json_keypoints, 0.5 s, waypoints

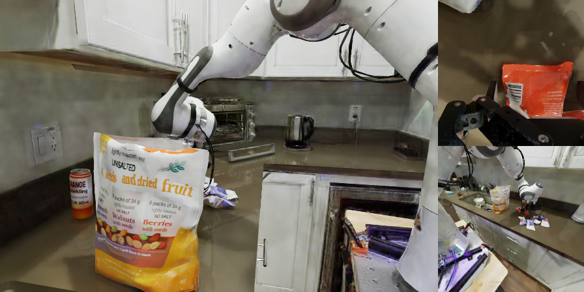R 672 -109 9, 16 29 -94, -87 50 0, 88. Camera 236 527 366, 35 -91 -21, -93 -36 1
{"arm": {"points": [652.3, -144.1, 122.2, 718.8, -136.3, 8.8, 624.9, -82.1, 9.3]}}

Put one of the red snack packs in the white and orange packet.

{"arm": {"points": [652.4, -146.0, 122.0, 719.1, -137.6, 8.8, 625.0, -83.6, 9.3]}}
